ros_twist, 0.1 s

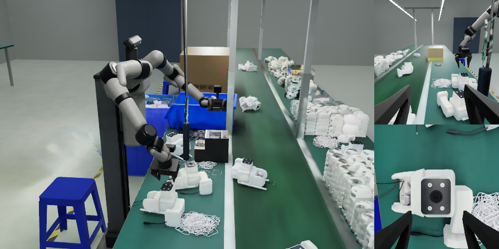R 228 -475 163, 0 38 -93, 100 -9 -3, 58. L 415 87 307, -1 -98 21, -100 1 0, 58. Camera 440 -1755 870, -9 93 -34, 99 10 0

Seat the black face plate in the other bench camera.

right_twist: {linear: {x: 0.007, y: 0.002, z: 0.006}, angular: {x: 0.00, y: 0.00, z: 0.00}}
right_gripper: {position: 0.059}
left_twist: {linear: {x: 0.000, y: 0.000, z: 0.000}, angular: {x: 0.00, y: 0.00, z: 0.00}}
left_gripper: {position: 0.059}
